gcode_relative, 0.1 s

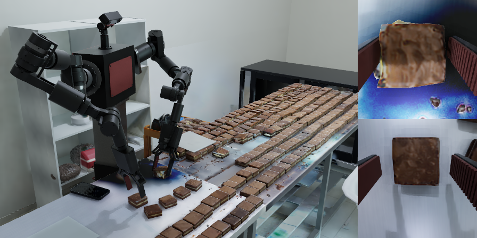R 324 -486 55, 11 24 -96, 91 -42 0, 73. L 326 -240 21, -12 -44 -89, -97 24 1, 70. Camera 940 -1674 846, -32 88 -34, 94 34 0

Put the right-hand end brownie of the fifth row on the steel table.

T1 G91 G1 X0.1 Y0.2 Z0.3 A0.0 B0.0 C0.0 S74.2
T2 G91 G1 X-0.3 Y0.1 Z-0.3 A0.0 B0.0 C0.0 S74.0
